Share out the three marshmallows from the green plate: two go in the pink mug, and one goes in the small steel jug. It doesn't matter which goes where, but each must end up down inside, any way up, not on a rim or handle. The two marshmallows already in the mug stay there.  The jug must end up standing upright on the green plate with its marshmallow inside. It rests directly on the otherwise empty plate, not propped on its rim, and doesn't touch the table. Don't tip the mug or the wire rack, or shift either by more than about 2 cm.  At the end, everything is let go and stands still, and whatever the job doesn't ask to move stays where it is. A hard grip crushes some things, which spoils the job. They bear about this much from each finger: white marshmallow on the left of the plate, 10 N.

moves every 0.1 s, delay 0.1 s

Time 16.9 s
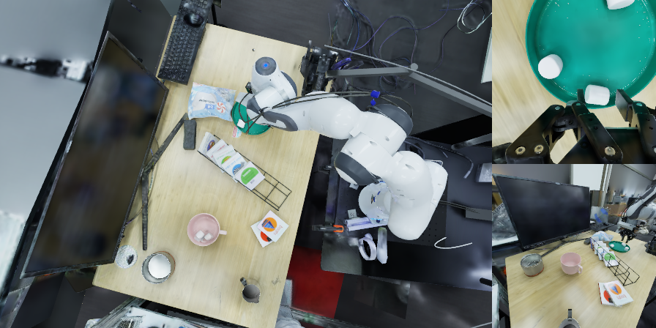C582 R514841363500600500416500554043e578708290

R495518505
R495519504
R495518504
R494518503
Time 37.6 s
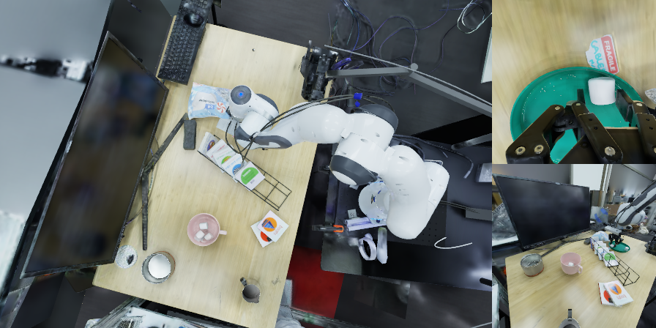C582 R495849342501600500412501547044e574713291

R499503501
R499503501
R499503501
R500503500
R500502500
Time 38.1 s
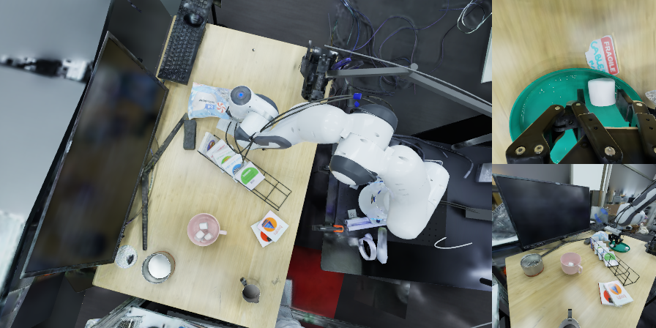C582 R495850342501600500412501547044e574713291

hold
hold
hold
hold
R500499500500499500481
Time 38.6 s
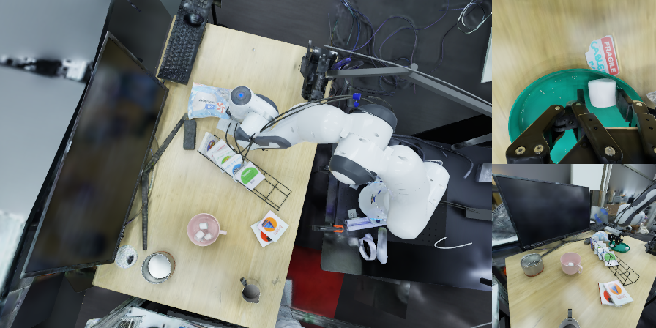C582 R495850342500600500412500547044e574713291

R500499500500499500481
R500499500500499500484
R500499500500499500494
hold
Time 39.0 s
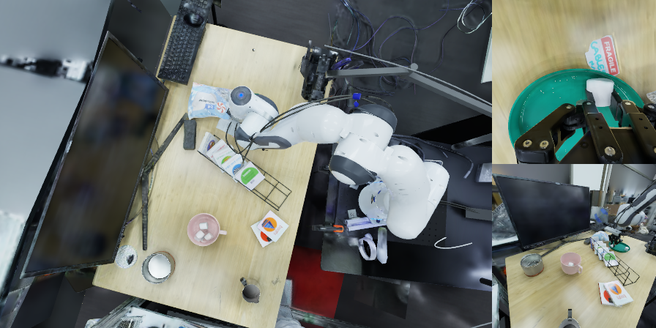C582 R495850342500600500412500547024e574713291

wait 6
R501492501
R503484502
R504467502
R506452500
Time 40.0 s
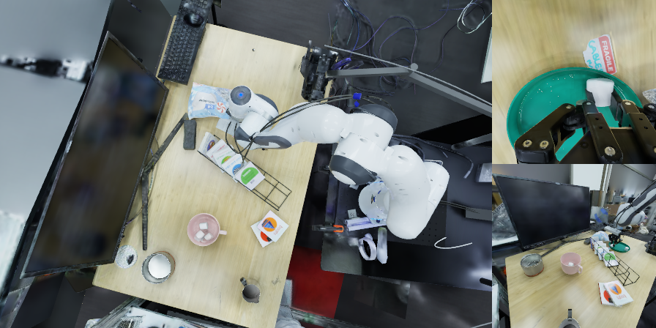C582 R495849343500600501412499547024e574712291

R507436494
R508425489
R509422484
R510422482
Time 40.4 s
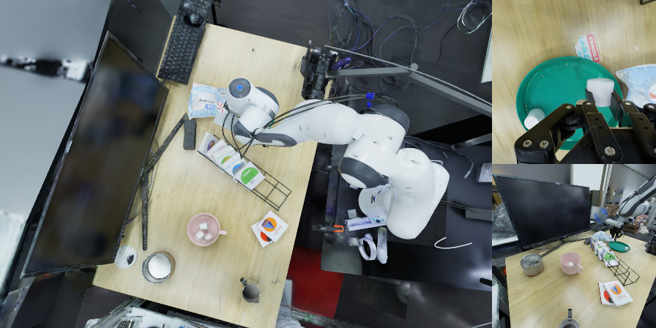C582 R493832344499600501411498546024e579705288

R511431482
R511440482
R511462485
R511481488499502498500
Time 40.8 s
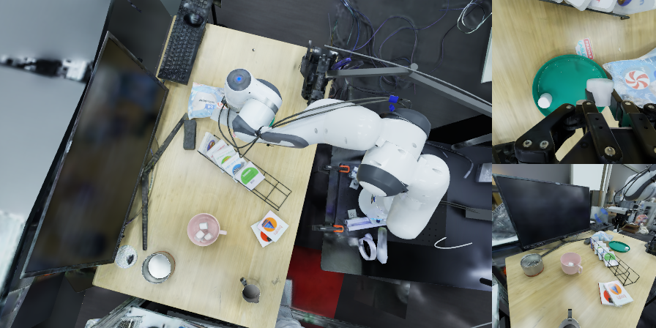C582 R492811341498600501411498545024e586697283

R510495491499502498500
R510502492499502497500
R509503492499502498500
R508501493499502498500
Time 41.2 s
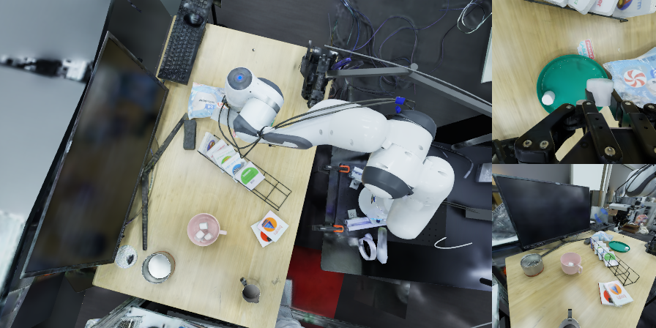C582 R493808340499600501411498545024e588695282

R506499494
R504497496
R503496497
R502497499
